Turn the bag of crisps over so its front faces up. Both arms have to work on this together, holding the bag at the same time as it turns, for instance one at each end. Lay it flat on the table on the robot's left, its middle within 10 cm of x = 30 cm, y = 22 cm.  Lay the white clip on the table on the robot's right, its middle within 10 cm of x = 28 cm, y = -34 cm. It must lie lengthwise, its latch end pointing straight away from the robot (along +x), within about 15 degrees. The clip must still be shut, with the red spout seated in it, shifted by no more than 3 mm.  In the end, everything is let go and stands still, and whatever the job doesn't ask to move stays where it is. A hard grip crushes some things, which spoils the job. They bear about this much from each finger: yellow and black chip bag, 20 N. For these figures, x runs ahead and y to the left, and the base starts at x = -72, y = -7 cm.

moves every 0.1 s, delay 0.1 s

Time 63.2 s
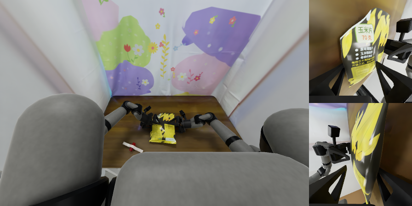C547 R525648335407535508534594497073e591594263 L504650335569572494572430495079e437581277

R489500499500499503495 L502494502
R494501499500499503495 L499495504
R496501499500499502495 L502497501
R498500499500500502495 L502498500e497488506
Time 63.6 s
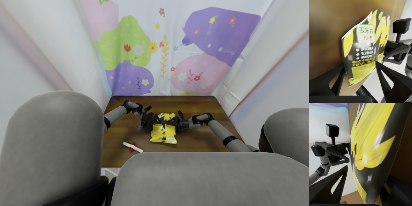C547 R522649335406532508532595497066e589594264 L505649336570572494571430495079e436578279

R497499500500500502495 L502498499e497486506
R498499499500499501495 L499496502
R499500498500499500495 L498496504
R498496499500499502495 L499499499500500498500
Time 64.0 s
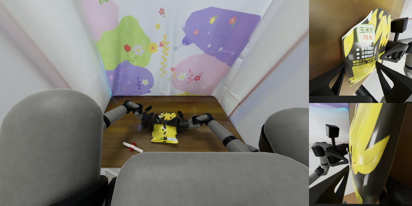C547 R522649335405531509531595497058e589594264 L506649335570571494571429495079e436576280

R499495499500499503495 L500499498500500496500
R499491499501499507495 L499497499499500491500e496492502
R500489498501499510495 L498495499499500487500e497494501
R500489498500500511495 L497492500499500484505
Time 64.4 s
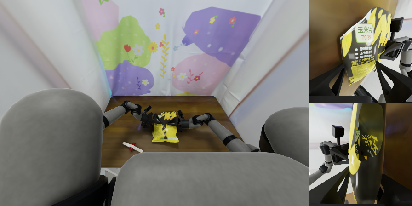C547 R522646335403523508523597498051e590594265 L506648335577563493563422496079e435575280

R500487499500500512495 L499491500499500482505
R500487499501499512495 L501492498498500481500
R500489498501499510495 L503494495497501482500
R500490500501500507495 L507491496497501481495
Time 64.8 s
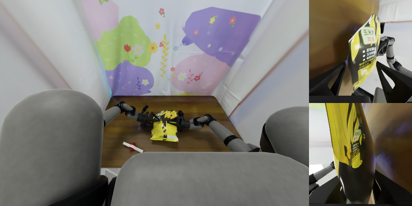C547 R521641335401507509506600499044e590593266 L505644336591542494542409497082e434576279

R500491499501500505495 L510488498498501480495
R500492499500499503495 L511488497498501481495
R500493498500499502495 L512489497498500482495
R500492499500499501508 L511489499499500485495
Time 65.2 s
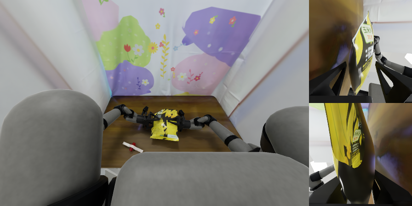C547 R522639335400501509501600500043e591592266 L508639336598516492516401500077e437578281

R500491498 L509490499499501488495
R499491498 L506490499500501492495
R500492499 L505491500500500495495
R501493499 L503491500500500497495
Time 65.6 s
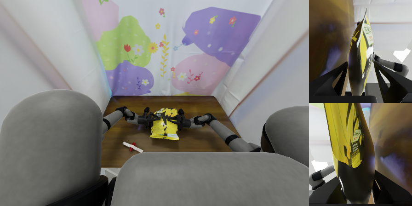C547 R521635335400500508500600501043e591592265 L510636335600502492502400501069e440579281

R502493498 L502490500500500498495
R501493498 L501491499501501499495
R501494498 L499494498500501501495
R501493498 L498494498500500501495
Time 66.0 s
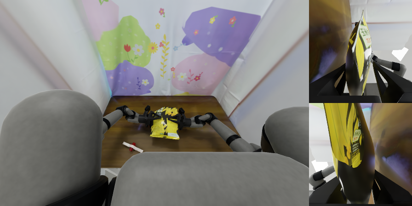C547 R521633335400500508500600501043e592592265 L511633336600500492500400500063e439579281

R501493499 L500492498500500500495
R501495499 L499496498499500500495
R501498498 L499500497499500500495
R501499498 L499500498499500500495
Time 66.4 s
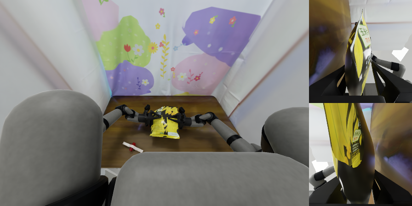C547 R521632335400500508500600501043e592592264 L511631336600500492500400500057e438578280

R501499498 L499500498500501501495
R501498499 L499500499500501501495
L499500499500501500495
L500499499500500500495
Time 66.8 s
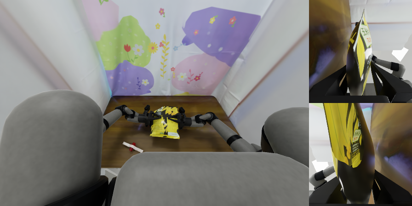C547 R521631335400499508500600500043e592592264 L511631335600499492499400500050e438579280

L500499499500500500495e500502498
L500500499500500500495
L500498500500500500495
L500499500500500500495
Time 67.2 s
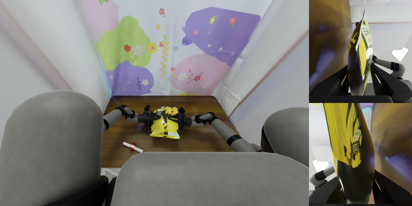C547 R521631335400499508499600500043e592592264 L511631335600500492500400500046e438579280

hold
L500499500500500500508
R500495500508500499500 L500494500508500499500
R500490500516500499500 L500489500517500499500
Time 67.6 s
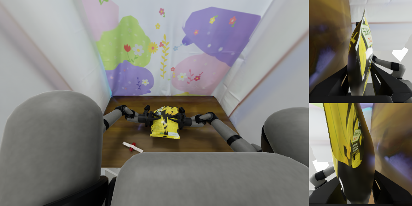C547 R521631335400500508500600503043e593592263 L511631335600500492500400497046e437579279

R500488500521500499500 L499485500521500498500
R499488499521499499500 L498486499520499499500
R499489498520499498500 L498487499519499498500
R499489499520499498500 L498488499520499498500
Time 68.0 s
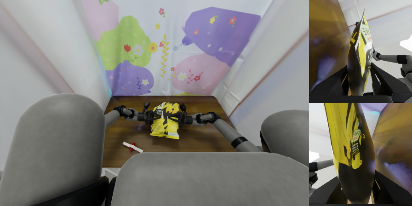C547 R521626335400499507502596529043e596591259 L511626336600500493498404471046e432579274

R499489499520499499500 L499488499520500499500
R500489498520499499500 L499487498520500499500
R499488498521500499500 L499487499520500498500
R499488498521499499500 L498487499520500498500
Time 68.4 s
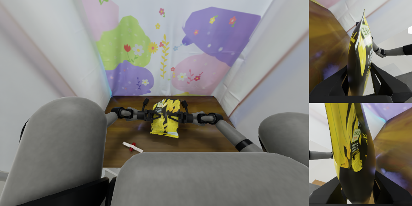C547 R521622335400500507504583555043e599591255 L511622336600501494497417445046e428578269

R499489498520499499500 L498488498520499498500
R499488498520499499500 L498487499520499498500
R499489498520499499500 L499488499520500499500
R499489498521499500500 L499488499520500499500
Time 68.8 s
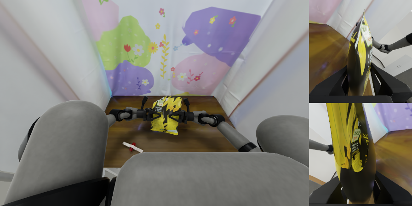C547 R521617335400500506505561579043e600591251 L511617336600500495496439421046e425579264

R499488498521499500500 L498488499520499499500e498506487
R499489498520499499500 L498488499520499498500e499507488
R499490498520498499500 L499490499520499498500
R500490498520498499500 L499490499520500499500
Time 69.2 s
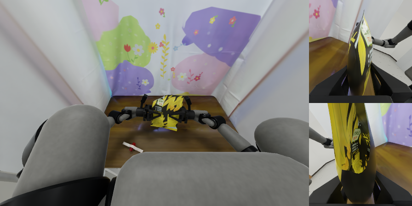C547 R521614335400500506505539592043e600592249 L511613336600500496496461408046e425581261

R499489498521498500500 L498489500520500499500
R498489499521499500500e491508494 L498489500521499499500
R498489499521499500500 L498489501520499499500
R499490499521499500500 L499490500520499499500
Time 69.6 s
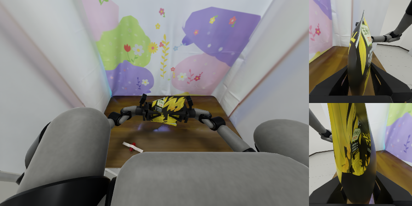C547 R520610335400500504504507600043e598594247 L510609335600501496496493400046e425583258

R499489499521499500500 L500490501520499499500
R499490499521498500500 L500491501520499499500
R499491499520498500500 L499492501520499499500
R499492499520499500500 L499492501520498498500
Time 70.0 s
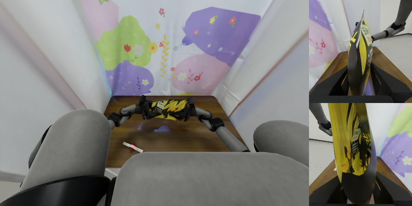C547 R521606335400500503503478597043e594597247 L510606335600501496496522403046e427586257

R499492499521499500500 L499492502520498498500
R499492500521499500500 L500493503520498498500
R499493500521499499500 L499493503520498498500
R498493500521498499500 L499492503520498498500
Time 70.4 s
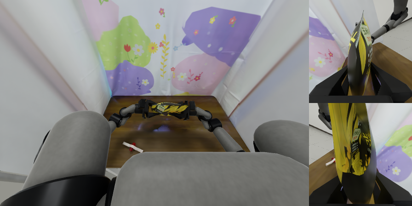C547 R521604334400499503503451587043e590600248 L510604334600501497497550413046e431590256

R498492500521498499500 L499492503520498498500
R498493500521498499500 L499492504520498498500
R498494500521499500500 L499493503520498498500
R498494500521498500500 L499493504520498498500
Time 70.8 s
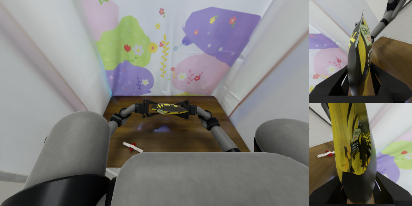C547 R521603334400499502502431572043e586601251 L510603334600501498497570429046e435593257

R498494500521498499500 L499493504520498498500
R498494501522499499500 L499493504520498498500
R498495501522499499500 L499493503520499498500
R498496501521499500500 L500494502520499498500
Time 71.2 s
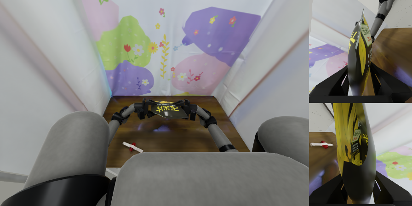C547 R521602334400499501501413549043e582602256 L510602334600502499498588452046e441597259

R499495502522499500500 L500494503520499498500
R499494502522499500500 L501493503521499498500
R498495502513499499500 L500494503512499498500
R498495502505500499500 L500494503503499498500
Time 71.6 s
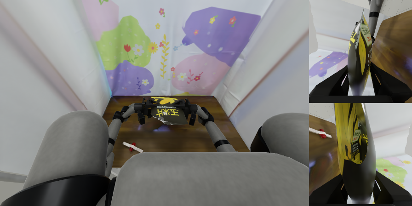C547 R521602334400499500501403522043e578602261 L510601335600501500499598478046e448600261

R498497501 L500495502
R498498501 L500496501
R498498501 L500496501
R498498501 L500495501
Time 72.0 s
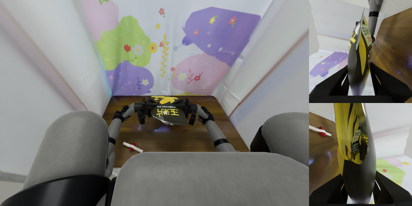C547 R521601335400500500500402522043e578602262 L510601335600501500499598478046e449600262

L501496500
L501497500
L500498500
L500497500
L501498500
hold
L500498500
L500498500
hold
hold
L500498500
L500498500
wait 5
R500499499500500500540
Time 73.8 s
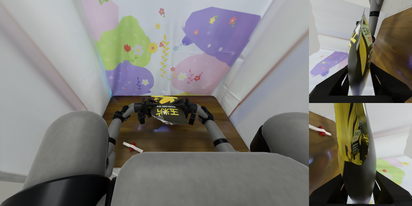C547 R520601335400500500500402521043e577602262 L510601335600500501500597478046e449600262

R500499499500500500540
R501497500499500501530
R501496501500500501510
R500497500
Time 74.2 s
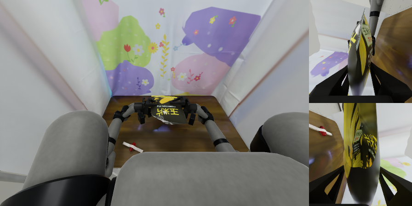C547 R520602335400501500499402521084e577602262 L510601335600500501500598478046e449600262

R500497500
R500498500
hold
hold
R500498500
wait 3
L488505508500494503500
L477510515501488505500
L478510514500489505500
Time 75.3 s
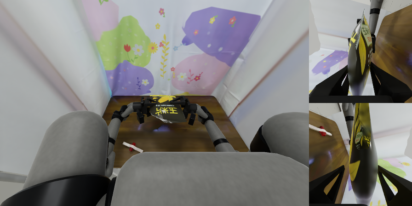C547 R520602335400500500500402521085e577602262 L504602339599503509499598480046e449601261

L482512512499490504500
L477512516500487505500
L479509514500489504500
L481509513500490504500e503502495
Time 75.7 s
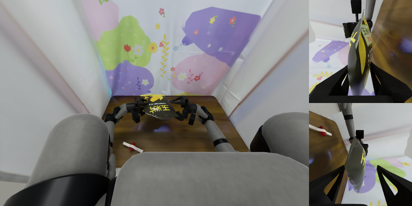C547 R520602335400500500500402521085e577602262 L495607344596509525496598479046e452603258

L476511517500487506500e505502496
L477507515500488504500
R499500499494500504500 L481509513500490503500
R498502499489500508500 L478512516500488504500
